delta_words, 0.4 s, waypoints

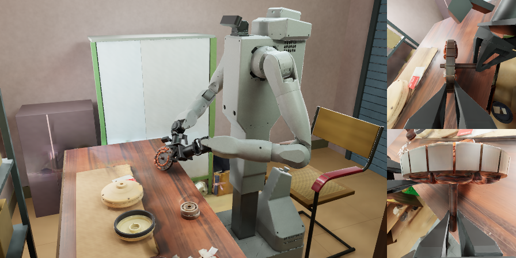R -114 749 1540, -13 64 -75, -80 38 46, 15. L -109 695 1459, -79 50 35, 59 47 66, 14. Camera 775, 0 34 94, 100 0 0

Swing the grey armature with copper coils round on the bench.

R left 20 up 1 away 13 tipaway 1 ccw 13 close 6 L right 2 away 16 tipaway 1 ccw 13 close 7
